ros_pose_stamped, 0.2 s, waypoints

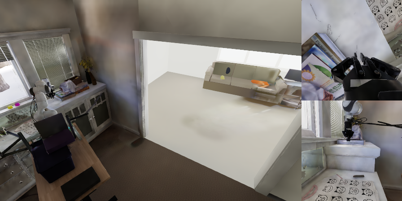R 618 -183 267, -1 0 -100, 39 92 -1, 20. Camera -2008 -5 1477, 63 -58 -52, -68 -73 0
pose: {position: {x: 0.6184, y: -0.1833, z: 0.2671}, orientation: {x: -0.198, y: -0.980, z: 0.002, w: 0.005}}
gripper: {position: 0.0204}

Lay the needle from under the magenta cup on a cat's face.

pose: {position: {x: 0.6041, y: -0.1759, z: 0.2463}, orientation: {x: -0.199, y: -0.980, z: 0.002, w: 0.003}}
